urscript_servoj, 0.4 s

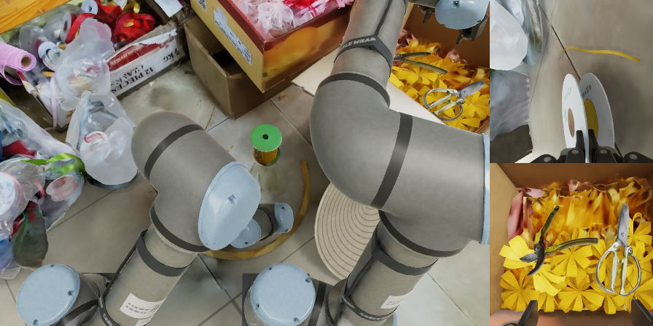R joints -110 -108 -80 -69 83 26, 579 -607 474, 17 -19 -97, -73 -68 0, 87. L joints -136 -137 -121 -57 134 -56, 262 20 56, 15 85 -50, -9 -50 -86, 7. Camera -118 -168 1198, 44 2 -90, 1 -100 -2
servoj([-1.9196, -1.8767, -1.4003, -1.2014, 1.4559, 0.4516]) # right
rq_move(1) # right
servoj([-2.3798, -2.3984, -2.1062, -1.0023, 2.3351, -0.9728]) # left
rq_move(234) # left

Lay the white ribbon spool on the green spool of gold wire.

rq_move(0) # right
servoj([-2.4101, -2.3554, -2.0324, -1.3231, 2.3879, -1.1363]) # left
rq_move(255) # left
